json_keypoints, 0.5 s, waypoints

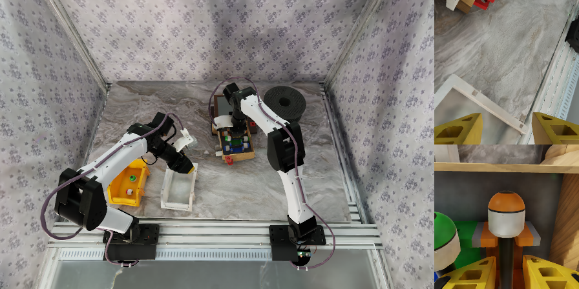R 418 -83 76, 5 9 -99, 98 18 6, 20. L 216 92 155, -13 -64 -76, -74 -45 50, 36. Camera -138 -15 952, 49 1 -87, 1 -100 0
{"right": {"points": [412.1, -94.1, 195.1, 398.5, -86.4, 74.5, 437.4, -79.5, 77.1]}, "left": {"points": [231.4, 168.6, 245.9, 195.6, 79.4, 168.8, 236.5, 104.5, 140.8]}}

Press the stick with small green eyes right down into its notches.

{"right": {"points": [410.2, -94.8, 194.1, 397.8, -88.3, 73.4, 435.4, -81.7, 75.9]}, "left": {"points": [231.4, 168.4, 246.0, 195.3, 79.2, 169.0, 236.8, 104.7, 140.6]}}
